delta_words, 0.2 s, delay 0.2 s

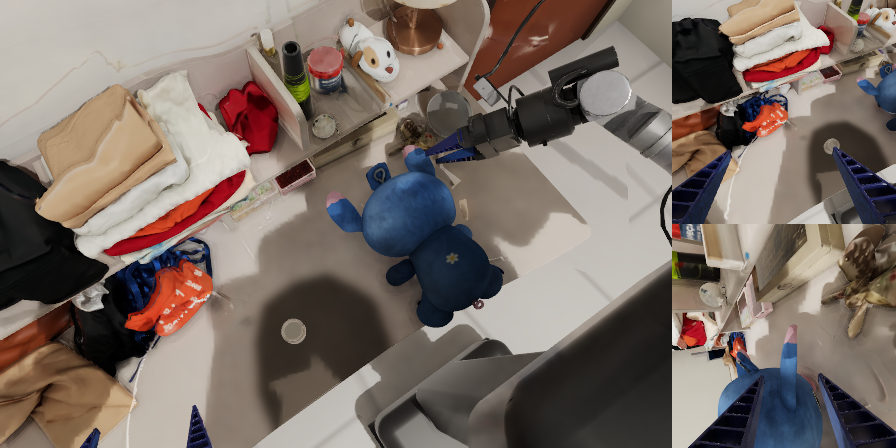R 191 745 398, -84 54 -1, 53 83 15, 56. L -204 509 -51, -18 58 79, 98 2 21, 103. Camera 854, 0 94 33, 100 0 0

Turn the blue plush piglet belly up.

R left 18 down 11 tipaway 0 close 8
